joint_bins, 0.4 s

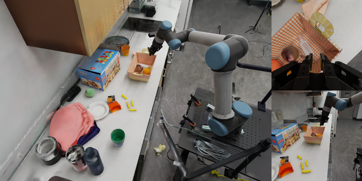R joints -204 -66 85 -128 -84 2, 721 -148 345, 34 -4 -94, -40 -91 -11, 18. Camera 141 890 1188, 39 -55 -73, -81 -58 0

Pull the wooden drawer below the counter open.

105 95 194 55 142 203 53
